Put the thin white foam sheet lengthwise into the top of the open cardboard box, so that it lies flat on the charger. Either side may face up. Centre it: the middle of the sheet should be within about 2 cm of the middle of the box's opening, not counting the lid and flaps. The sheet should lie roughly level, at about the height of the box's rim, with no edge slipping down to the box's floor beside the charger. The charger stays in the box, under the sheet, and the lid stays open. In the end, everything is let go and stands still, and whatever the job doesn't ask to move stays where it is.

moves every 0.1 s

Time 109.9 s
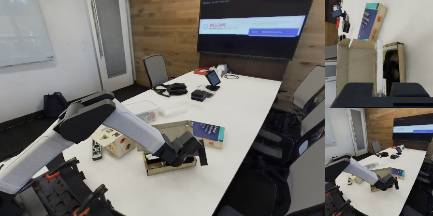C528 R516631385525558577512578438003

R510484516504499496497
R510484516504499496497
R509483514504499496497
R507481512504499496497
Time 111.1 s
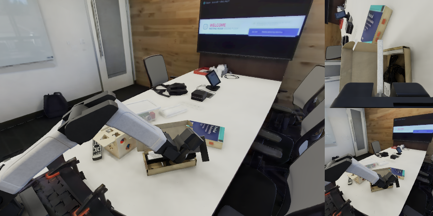C528 R518630390526555579514579440003

R501492500
R501492500
R501493500
R501493500
R500494500
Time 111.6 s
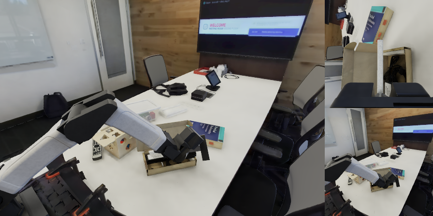C528 R519628390527555579515579441003

R500497499
hold
R498504499
R498504499
R498504499
R498504499
R498504499
R498504499
R498504499
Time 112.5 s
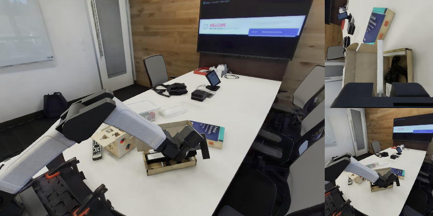C528 R519627390527554579515579441003

R499503499
R500502499
R500502499
R500502500
R499508502
R497513505
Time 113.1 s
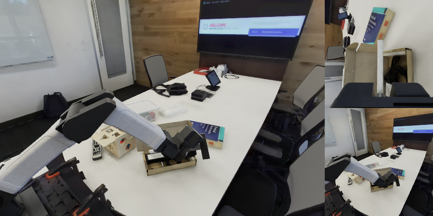C528 R519627390528554580516579441003

R495523509
R492534513
R491546512499500504497
R489555507498500506497
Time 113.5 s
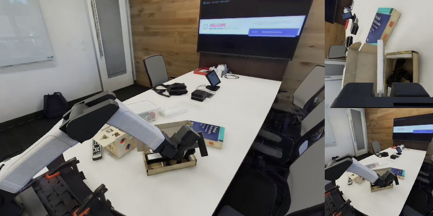C528 R518631395528551581521580443003

R491549501497501507497
R494541499497502505497
R497533499498502503497
R497533500498501503497
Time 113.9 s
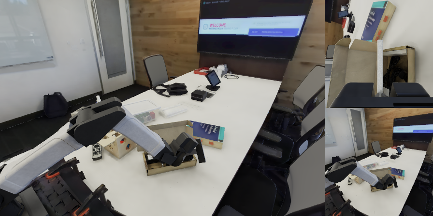C528 R517638395528552581519580443003

R495536499498501504497
R496533499498501504497
R498528500498501503497
R499524500
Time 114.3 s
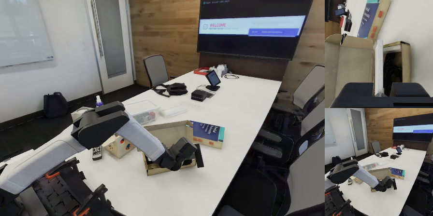C528 R516643395526553581517580442003

R500524500
R501524500
R501522500
R502519501
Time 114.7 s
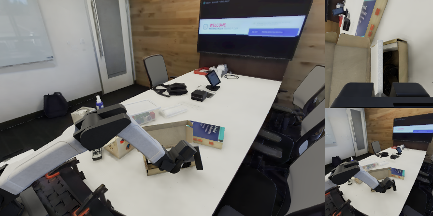C528 R515646395526554580516580442003

R503515501
R503513501
R503513501
R503513501
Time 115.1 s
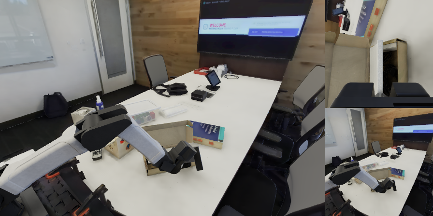C528 R515648395526554580516580442003

R502512501
R501507501
R501502501
R502499501
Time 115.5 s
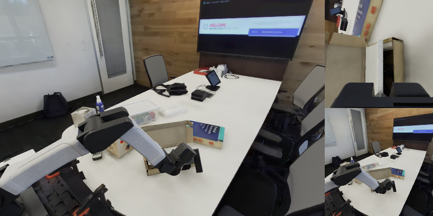C528 R515650395526555580515579441003

hold
hold
hold
hold
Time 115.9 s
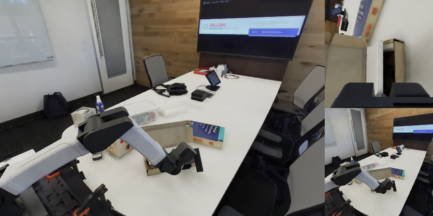C528 R516650395526554580516579441003

hold
hold
R499501499500500500518
R499501499500500500518
R499501499500500500515
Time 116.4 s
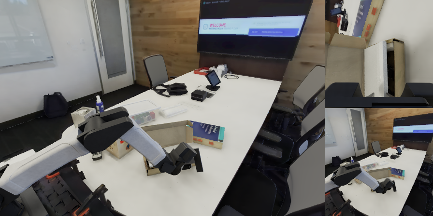C528 R516650395526554580516579441023

hold
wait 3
R500499494
R501497489
R502493482
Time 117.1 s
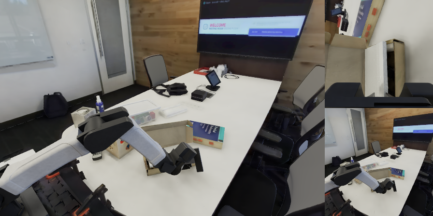C528 R516650395527554580516579441021

R502489477
R494474469494500499520
R488455467490500496520
R486436472486499490531
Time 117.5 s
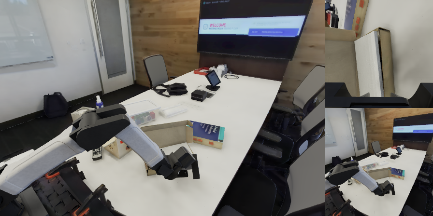C528 R509649386522563574509574434048

R492425476485498485519
R495434479486499485521
R494451479487500488509
R494474485490500492506
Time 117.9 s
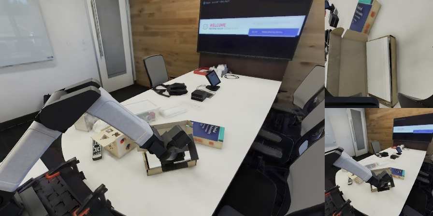C528 R508630380529569566517564425075

R495488491494499495500
R496492496496499497500
R496490498498499498500
R496488499
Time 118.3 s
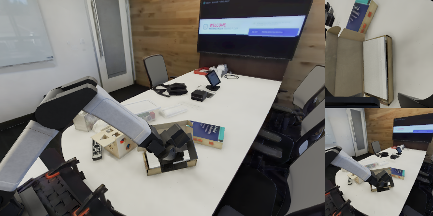C528 R507631378530571563518561423074

R496488500
R498488500
R500489501
R500494500
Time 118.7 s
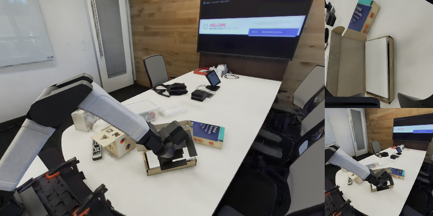C528 R507627378531571563520560423074

hold
R498502500
hold
hold
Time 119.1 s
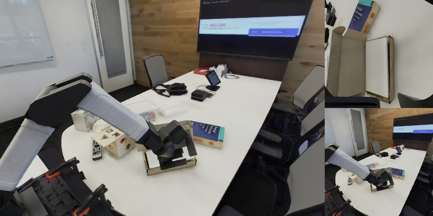C528 R506627378531571563520560423074

hold
hold
hold
hold
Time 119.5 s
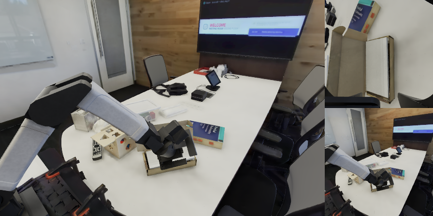C528 R506627378531571563520560423074

hold
hold
hold
hold
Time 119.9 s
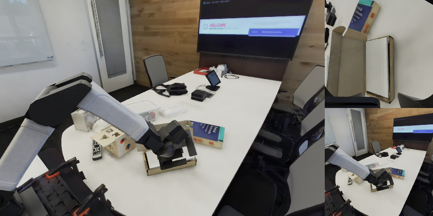C528 R506627378531571563520560423074

hold
hold
hold
hold
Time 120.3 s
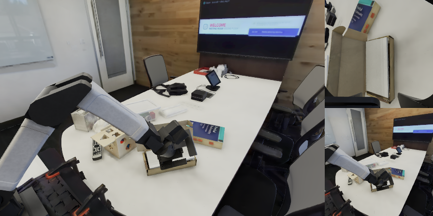C528 R506627378531571563520560423074

done
